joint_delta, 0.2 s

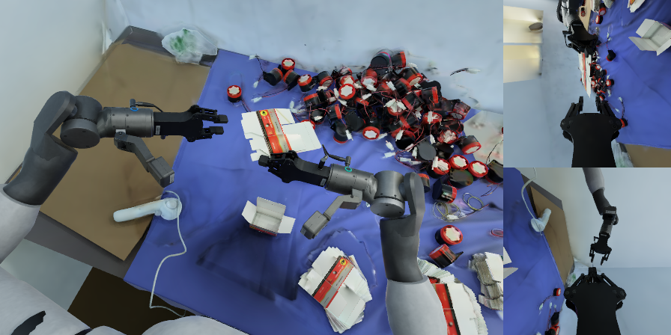R joints 35 16 -29 -90 -20 -54 45, 406 96 290, -4 100 -2, 3 2 100, 1. L joints -6 70 -5 -109 2 -37 -42, 447 206 313, 53 -79 -32, -18 27 -95, 31. Camera 115 14 807, 45 16 -88, 34 -94 0

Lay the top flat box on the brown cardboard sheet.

R500500500500500500500499 L515423511513566475565500
